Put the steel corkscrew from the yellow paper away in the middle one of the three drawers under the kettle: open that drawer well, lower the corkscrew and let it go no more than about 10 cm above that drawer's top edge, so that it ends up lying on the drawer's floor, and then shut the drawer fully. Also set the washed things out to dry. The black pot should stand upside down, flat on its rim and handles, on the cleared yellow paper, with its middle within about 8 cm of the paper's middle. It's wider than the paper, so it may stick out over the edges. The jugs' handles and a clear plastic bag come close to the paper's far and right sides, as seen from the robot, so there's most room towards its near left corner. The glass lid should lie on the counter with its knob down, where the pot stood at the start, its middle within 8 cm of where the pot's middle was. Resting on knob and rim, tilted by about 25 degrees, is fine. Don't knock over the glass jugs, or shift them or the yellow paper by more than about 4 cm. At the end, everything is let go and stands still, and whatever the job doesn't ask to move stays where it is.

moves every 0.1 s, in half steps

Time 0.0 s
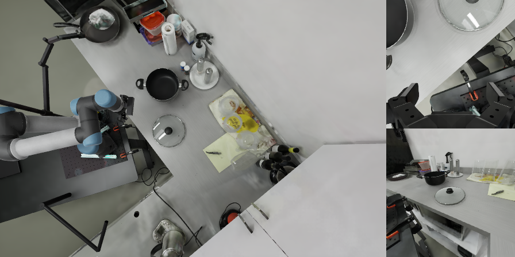C585 R412784295501600500493500400085

R507526489487492511460
R515550477476484524460
R522572462462476535460
R525584452455470543490
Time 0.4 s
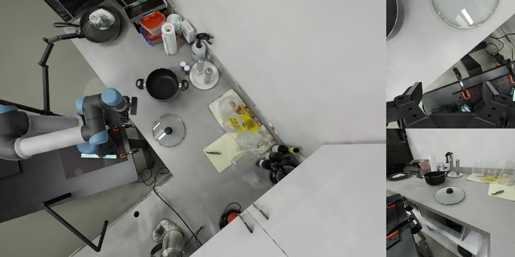C585 R414788293493599491499491400068

R528590438447464550460
R529592428443460554471
R532590414440452562486
R533588400436448566487
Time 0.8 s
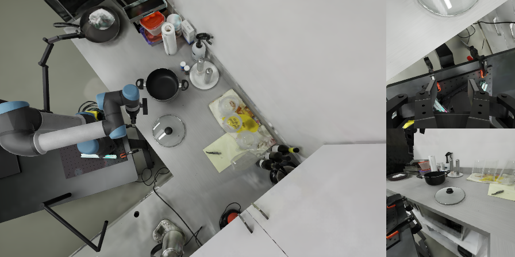C585 R417799285476591466518470406037

R535580387439444572492
R536574377439442576500
R535566369443442582500
R537560365448442586500
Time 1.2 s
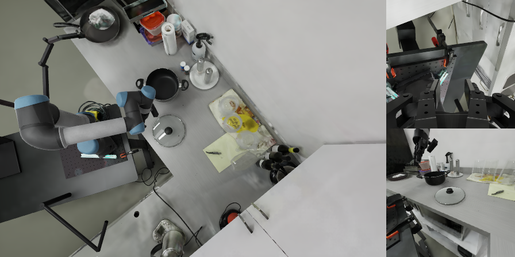C585 R421809270462569438550459424032

R537554361452444591500
R537550357458446595500
R537546355462448599500
R535546355469450602500
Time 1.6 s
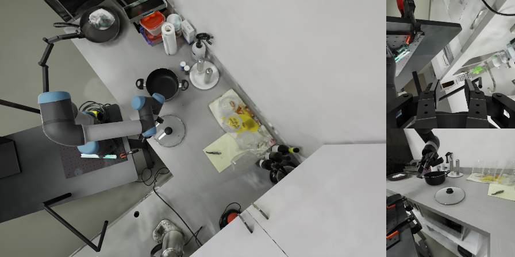C585 R426814253458539418579471446032

R533546356475452606500
R533548358479454608500
R533550360485456611500
R533554360491458613500
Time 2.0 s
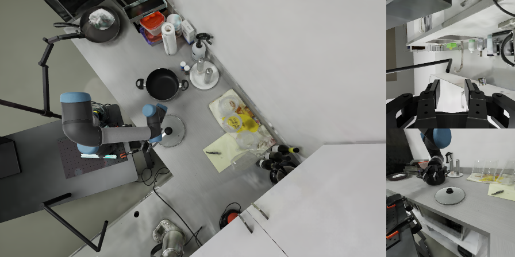C585 R430820236464513408593505464032

R533562362498458614500
R531568364504460616500
R529576368510462616500
R528582372514466613500
